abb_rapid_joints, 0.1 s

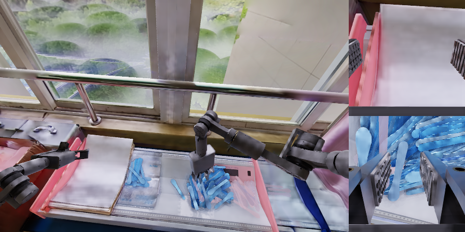R joints -48 96 52 -73 29 103 31, 416 -135 77, -4 -17 -99, 44 -89 13, 29. L joints 94 90 -74 -112 12 60 -38, 481 439 161, 72 0 -69, 0 -100 -1, 81. Torso joints 205. Base. Camera 58 4 808, 72 1 -69, 4 -100 3
T_ROB_R: MoveAbsJ [-47.9,96.1,52.1,-73.1,29.5,103.3,30.5], vmax, fine, tool0;
T_ROB_R: g_MoveTo 29.3;
T_ROB_L: MoveAbsJ [93.9,90.4,-74.2,-111.6,11.8,60.0,-37.9], vmax, fine, tool0;
T_ROB_L: g_MoveTo 80.6;
Set_torso [204.8];
Set_base [0.0,0.0,0.0];

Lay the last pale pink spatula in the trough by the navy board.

T_ROB_R: MoveAbsJ [-47.2,98.0,52.6,-70.0,28.1,102.6,32.2], vmax, fine, tool0;
T_ROB_R: g_MoveTo 29.7;
Set_base [-0.2,-0.1,0.0];
